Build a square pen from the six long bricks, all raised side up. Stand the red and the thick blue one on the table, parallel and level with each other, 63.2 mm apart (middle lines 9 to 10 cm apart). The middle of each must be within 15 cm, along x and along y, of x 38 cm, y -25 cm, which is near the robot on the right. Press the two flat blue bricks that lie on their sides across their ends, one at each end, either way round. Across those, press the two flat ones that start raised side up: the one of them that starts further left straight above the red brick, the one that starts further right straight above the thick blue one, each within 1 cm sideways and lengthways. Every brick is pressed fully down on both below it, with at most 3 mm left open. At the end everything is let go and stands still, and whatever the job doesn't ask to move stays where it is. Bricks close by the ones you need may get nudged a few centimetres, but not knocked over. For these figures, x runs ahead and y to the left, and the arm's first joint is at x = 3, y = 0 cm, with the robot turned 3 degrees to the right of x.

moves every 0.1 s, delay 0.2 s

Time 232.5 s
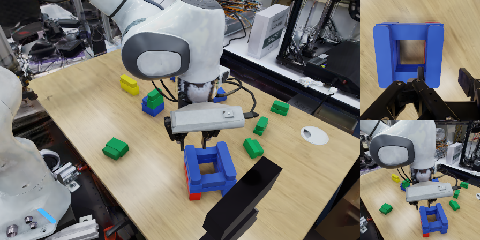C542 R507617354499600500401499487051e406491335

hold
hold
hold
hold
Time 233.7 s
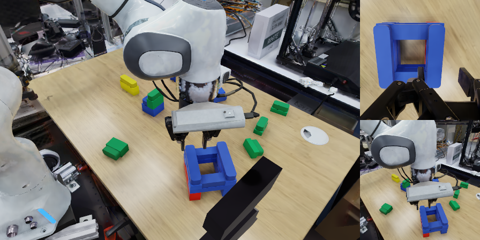C542 R508617354499600500401499487051e407491336

hold
hold
hold
hold
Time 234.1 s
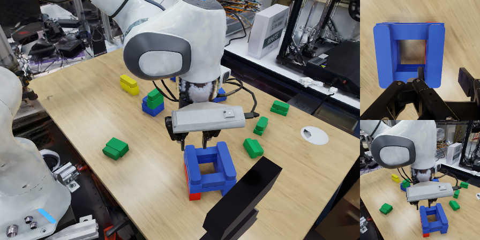C542 R508617354499600500401499487051e407491336

done
